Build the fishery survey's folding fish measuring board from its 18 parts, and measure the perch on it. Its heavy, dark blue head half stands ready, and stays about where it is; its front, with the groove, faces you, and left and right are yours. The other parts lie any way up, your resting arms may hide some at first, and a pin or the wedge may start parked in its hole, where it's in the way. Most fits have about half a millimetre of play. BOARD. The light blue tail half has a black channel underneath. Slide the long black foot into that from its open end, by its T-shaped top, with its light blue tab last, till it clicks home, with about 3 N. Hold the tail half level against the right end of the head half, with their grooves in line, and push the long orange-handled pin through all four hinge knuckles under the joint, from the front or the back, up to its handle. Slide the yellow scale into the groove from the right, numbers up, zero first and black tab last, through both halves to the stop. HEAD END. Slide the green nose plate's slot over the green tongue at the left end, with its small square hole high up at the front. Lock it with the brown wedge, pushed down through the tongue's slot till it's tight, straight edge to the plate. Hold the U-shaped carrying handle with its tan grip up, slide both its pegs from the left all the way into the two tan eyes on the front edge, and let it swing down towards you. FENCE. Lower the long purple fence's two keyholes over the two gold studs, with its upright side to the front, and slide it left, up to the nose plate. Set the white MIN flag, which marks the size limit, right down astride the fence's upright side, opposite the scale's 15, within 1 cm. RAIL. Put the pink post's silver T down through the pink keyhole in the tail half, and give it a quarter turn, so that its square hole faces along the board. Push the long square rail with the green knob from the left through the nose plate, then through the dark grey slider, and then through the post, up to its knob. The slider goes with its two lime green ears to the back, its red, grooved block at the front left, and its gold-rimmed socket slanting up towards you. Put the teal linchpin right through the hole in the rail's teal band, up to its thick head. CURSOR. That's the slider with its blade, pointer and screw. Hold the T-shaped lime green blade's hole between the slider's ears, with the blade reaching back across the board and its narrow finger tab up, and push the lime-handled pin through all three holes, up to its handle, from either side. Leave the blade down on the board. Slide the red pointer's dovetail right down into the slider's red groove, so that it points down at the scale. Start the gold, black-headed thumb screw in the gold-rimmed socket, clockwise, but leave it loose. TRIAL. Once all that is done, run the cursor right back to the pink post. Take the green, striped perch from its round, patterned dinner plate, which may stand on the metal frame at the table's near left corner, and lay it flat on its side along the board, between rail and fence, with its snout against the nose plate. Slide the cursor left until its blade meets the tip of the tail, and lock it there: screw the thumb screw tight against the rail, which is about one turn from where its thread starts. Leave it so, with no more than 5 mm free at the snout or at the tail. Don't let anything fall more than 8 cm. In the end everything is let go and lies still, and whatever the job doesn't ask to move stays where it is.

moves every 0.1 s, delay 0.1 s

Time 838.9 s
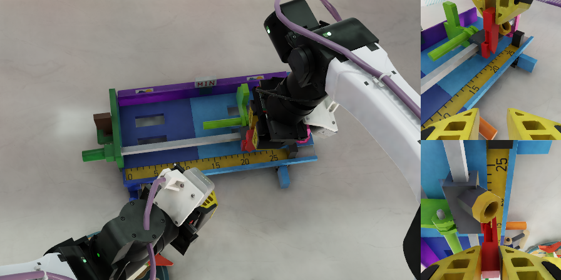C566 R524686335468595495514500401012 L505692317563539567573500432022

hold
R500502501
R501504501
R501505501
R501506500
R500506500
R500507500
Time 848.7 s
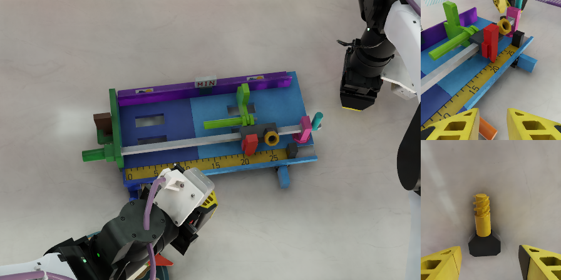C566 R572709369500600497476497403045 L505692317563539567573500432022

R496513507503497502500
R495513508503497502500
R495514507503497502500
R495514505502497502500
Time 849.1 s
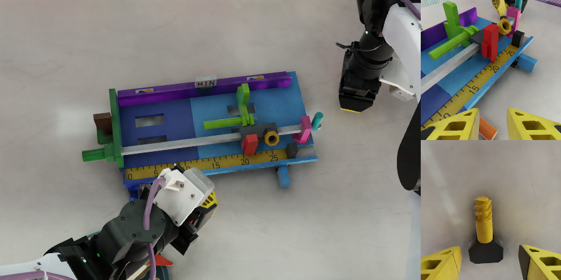C566 R572711369500600498476498403045 L505692317563539567573500432022

R495512505502497502500
R495510505502497502500
R495510505502497502500
R495510504502497502500
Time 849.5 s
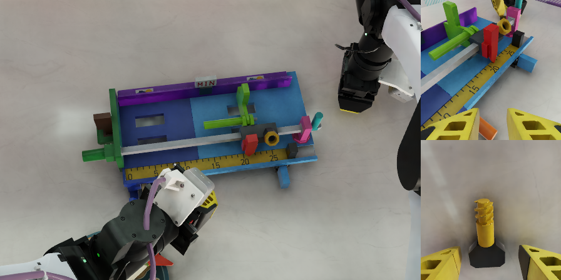C566 R572712370500600499476499403045 L505692317563539567573500432022

R495508504501498502500
R495505503501498502500
R496504502
R496504502
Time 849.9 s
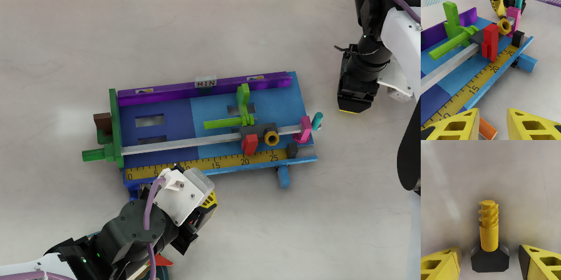C566 R572713370500600500478500402045 L505692317563539567573500432022

R497504502
R497504502
R497504502
R498504501
R498504501
R498504500
R498504500
R498504500
R498504500
R498503500
R498504500
R498504500
R498502500499500501460
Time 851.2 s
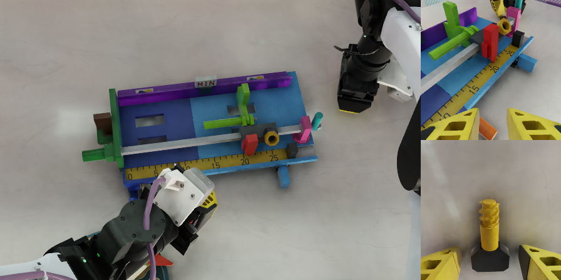C566 R572713370499600500479500402045 L505692317563539567573500432022

R498500500500500501460
R500500499499500500474
R502500498499501499474
R502500498499501499474
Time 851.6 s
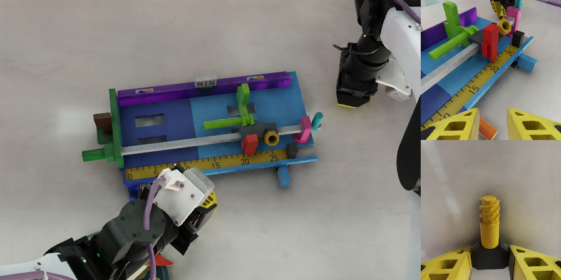C566 R571713371498600501479501402027 L505692317563539567573500432022

R502500498
R502500498
R502500498
R502500498
R502500498
R502500498
R502500498
R502500499
R501500498
hold
R501497498499493500490
R501495498499486500490
R501492497499478500490
R502490497499474499490
R502489495498471499490
R502490494498470499490
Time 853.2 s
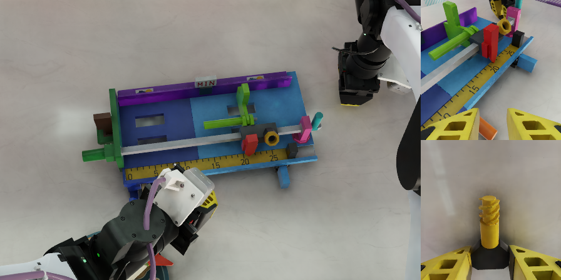C566 R571712371498600502495501400027 L505692317563539567573500432022

R502493494498469499490
R502495493498469499490
R503495494498469499490
R503495494498468499490
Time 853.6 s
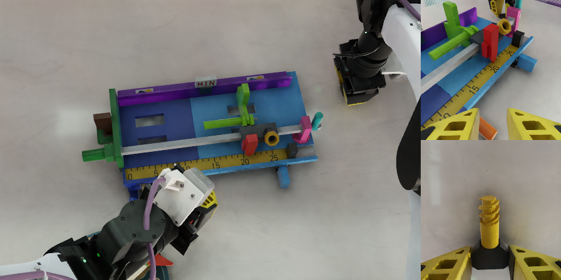C566 R571711371498600501522502402027 L505692317563539567573500432022

R502495494498468499490
R502495495498468499490
R502494495499468499490
R502494496499469499490
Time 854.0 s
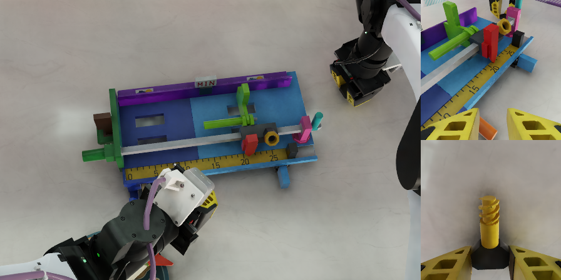C566 R572711371498600500548501412027 L505692317563539567573500432022

R502495495499469499490
R502494495499468498490
R502495495499468498490
R502495495498468498490
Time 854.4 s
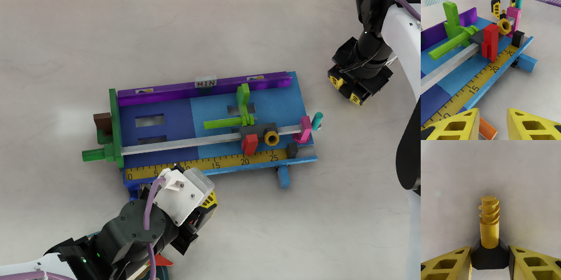C566 R572711371498600500570501429027 L505692317563539567573500432022

R502495495498468498490
R502494495498468498490
R503495496499468498490
R503495496499468498490
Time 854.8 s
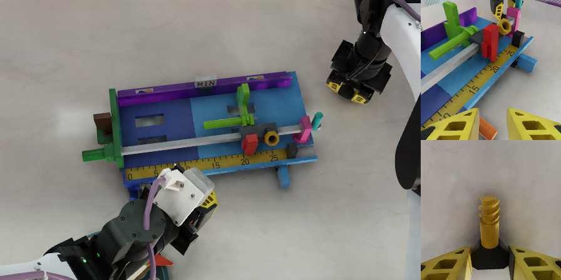C566 R571712370498600499587501451027 L505692317563539567573500432022

R503497497500468498490
R503499496500468497490
R503500496500471497490
R503501496500474497490
